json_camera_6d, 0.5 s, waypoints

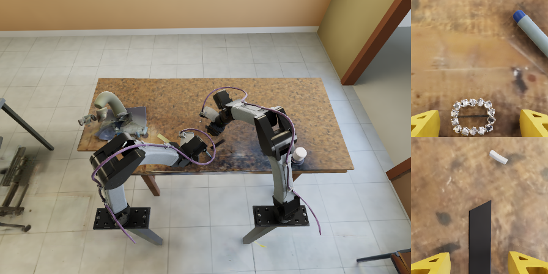R 35 -42 1102, -39 30 87, 45 -76 47, 37. L -81 74 1037, 0 -5 100, 100 2 0, 54. Camera 947, 1 -50 -86
{"right": {"position": [0.035, -0.042, 1.102], "rotation": [-0.806, -0.571, -0.159, 0.449, -0.763, 0.465], "gripper": 0.037}, "left": {"position": [-0.081, 0.074, 1.037], "rotation": [0.017, -0.999, -0.047, 1.000, 0.017, -0.001], "gripper": 0.054}}

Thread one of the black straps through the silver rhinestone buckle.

{"right": {"position": [0.037, -0.039, 1.108], "rotation": [-0.803, -0.578, -0.148, 0.463, -0.760, 0.456], "gripper": 0.035}, "left": {"position": [-0.083, 0.072, 1.038], "rotation": [0.011, -0.998, -0.061, 1.000, 0.009, 0.023], "gripper": 0.052}}
